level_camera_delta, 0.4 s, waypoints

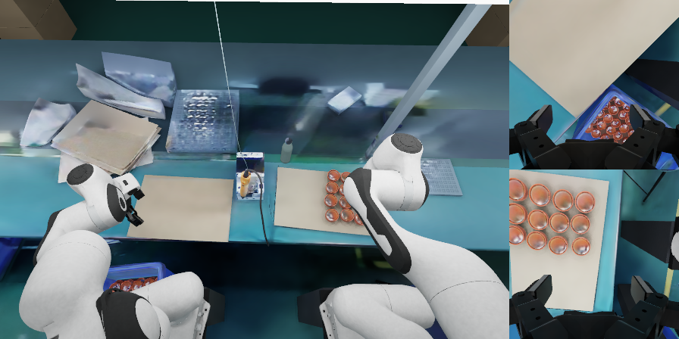R 342 837 335, -2 100 -2, -1 -2 -100, 85. L -447 931 319, 2 100 2, 65 0 -76, 85. Camera 1141, 0 88 47, 100 0 0

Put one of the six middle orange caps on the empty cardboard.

L406566411497440501500
